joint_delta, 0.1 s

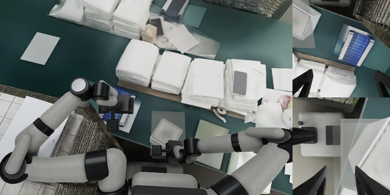R joints -85 47 -117 -137 51 38 4, 164 -38 185, 0 31 -95, 100 1 1, 39. L joints -33 92 -8 -141 10 -51 -91, 304 184 389, 1 -4 -100, -3 100 -4, 89. Camera 25 52 1212, 38 2 -92, 5 -100 0

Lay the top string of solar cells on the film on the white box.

R521474520537446469476501
